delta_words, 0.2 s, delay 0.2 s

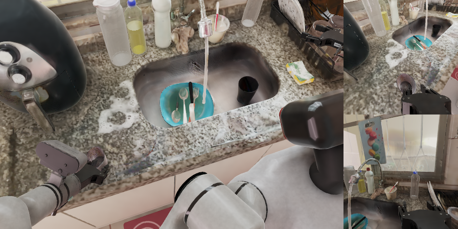R 460 531 635, -52 28 81, 84 1 53, 64. L -206 655 226, 20 79 58, 90 9 -42, 33. Camera 869, 0 86 52, 100 0 0

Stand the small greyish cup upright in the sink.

L right 4 down 25 away 11 tipaway 0 close 33
